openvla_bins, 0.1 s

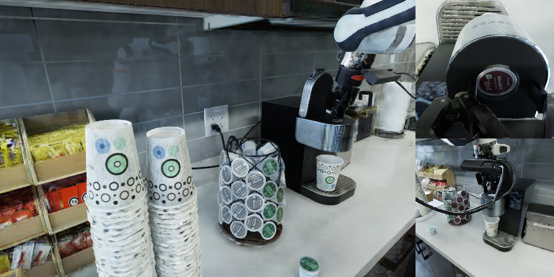R 424 -72 818, -9 87 49, -84 20 -51, 64. Camera 514, -4 -95 -32

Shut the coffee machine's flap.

128 128 128 128 128 128 185
